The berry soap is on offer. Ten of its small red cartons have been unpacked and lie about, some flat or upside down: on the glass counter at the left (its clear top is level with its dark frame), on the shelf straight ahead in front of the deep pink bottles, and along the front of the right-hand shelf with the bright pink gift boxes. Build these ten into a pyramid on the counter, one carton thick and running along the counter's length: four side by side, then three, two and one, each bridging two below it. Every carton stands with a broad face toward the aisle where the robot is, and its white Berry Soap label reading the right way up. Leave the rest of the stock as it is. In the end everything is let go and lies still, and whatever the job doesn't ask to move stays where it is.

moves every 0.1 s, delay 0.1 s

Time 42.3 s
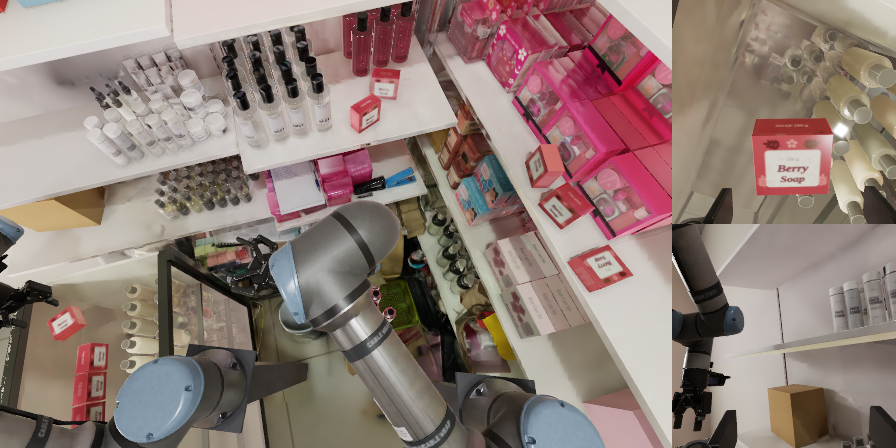C565 R426676310409476534533508594088 L290713277517597480576500564087

hold
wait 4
L501512497
L503525494
L505537492
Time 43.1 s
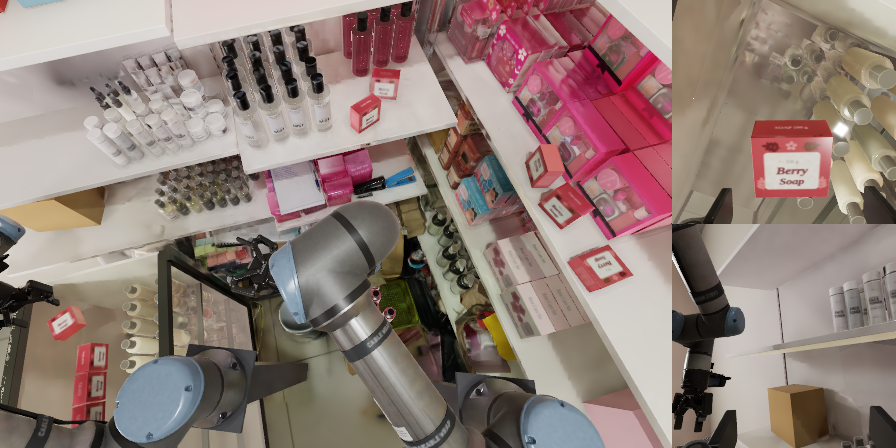C565 R426676310409476534533508594088 L290715277517596480576500565087

L507546490
L507545490
L507541490
L505533492
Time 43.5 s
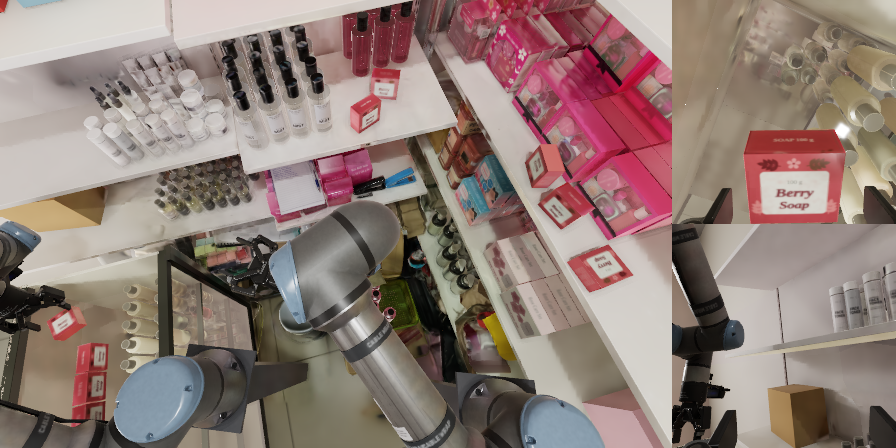C565 R426676310409476534533508594088 L292724275517596480576500565087

L504527493
L503518495500500500460
L502510497500500500460
L501505498500500500460
